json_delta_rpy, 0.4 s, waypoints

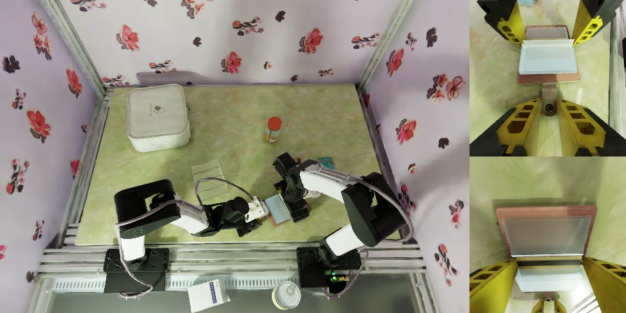R 183 -197 16, -2 1 -100, -92 -38 1, 90. L 140 -85 13, 27 -71 -65, -94 -35 0, 20. Camera -170 0 972, 50 -1 -87, -1 -100 0

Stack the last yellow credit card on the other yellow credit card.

{"right": {"position": {"x": 0.2, "y": 4.5, "z": 2.0}, "rotation": {"roll": 0.0, "pitch": -0.5, "yaw": 0.3}}, "left": {"position": {"x": -0.1, "y": 0.3, "z": -0.1}, "rotation": {"roll": -0.5, "pitch": 0.0, "yaw": 0.1}, "grip": 0.16}}
